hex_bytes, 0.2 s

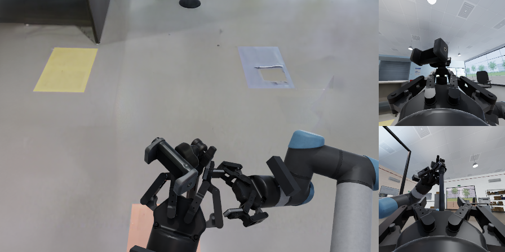R 85 541 278, -82 -49 -29, -33 -1 94, 85. L 27 393 251, 25 -49 83, 96 2 -28, 31. Camera 1242, 3 76 64, 100 -4 0

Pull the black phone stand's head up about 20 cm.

8E07B79BF6327F86FC0009AE8018F6800800800FF9
